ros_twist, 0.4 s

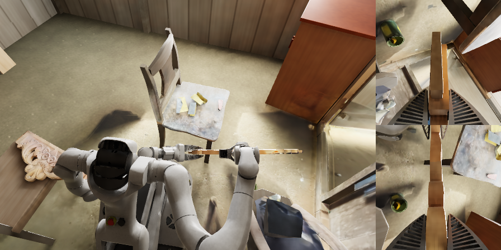R 232 -497 225, 52 -9 -85, 85 13 50, 35. L 291 -307 68, 32 -89 -32, 86 13 50, 35. Camera -317 -308 1188, 58 8 -81, 13 -99 0

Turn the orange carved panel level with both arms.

right_twist: {linear: {x: 0.002, y: 0.001, z: 0.000}, angular: {x: 0.00, y: 0.00, z: 0.00}}
right_gripper: {position: 0.000}
left_twist: {linear: {x: -0.004, y: -0.002, z: 0.002}, angular: {x: -0.01, y: 0.00, z: 0.00}}
left_gripper: {position: 0.028}
